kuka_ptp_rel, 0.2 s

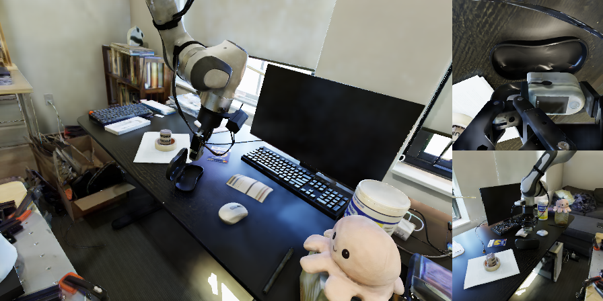R joints -22 24 20 -122 8 138 -124, 543 16 131, -10 22 -97, -90 -43 0, 59. Camera 68 -457 491, 71 53 -45, 65 -75 13

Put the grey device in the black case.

PTP_REL {A1 0.16, A2 1.17, A3 -0.10, A4 0.29, A5 -0.85, A6 0.57, A7 -0.62}
GRIP(19.5)
